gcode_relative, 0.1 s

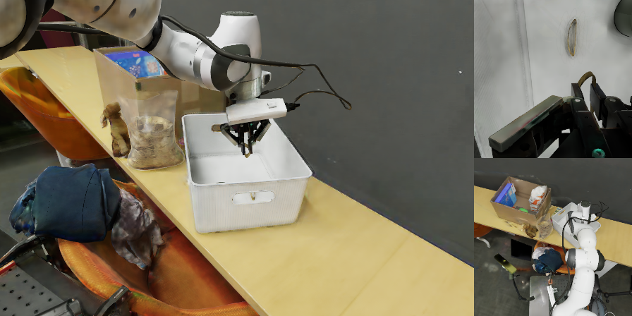R 787 -126 140, 16 -3 -99, -67 73 -13, 16. Camera 172 -446 549, 73 42 -54, 52 -85 5

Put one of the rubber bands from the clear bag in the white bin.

G91 G1 X0.5 Y-3.5 Z-10.6 A0.0 B0.0 C0.0 S0.0
